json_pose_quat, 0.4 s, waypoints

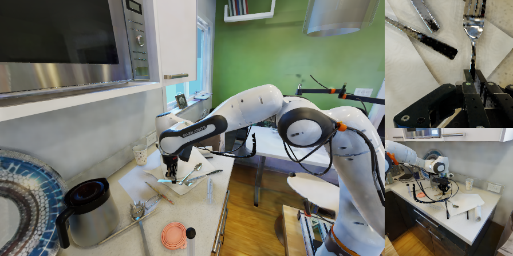R 686 12 44, -8 -3 -100, -28 96 -1, 9. Camera 337 536 567, 40 -84 -36, -91 -42 0
{"arm": {"position": [0.686, 0.012, 0.044], "rotation": [0.044, 0.143, -0.989, 0.009], "gripper": 0.009}}

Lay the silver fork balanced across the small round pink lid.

{"arm": {"position": [0.599, 0.158, 0.073], "rotation": [0.053, 0.093, -0.994, 0.005], "gripper": 0.000}}
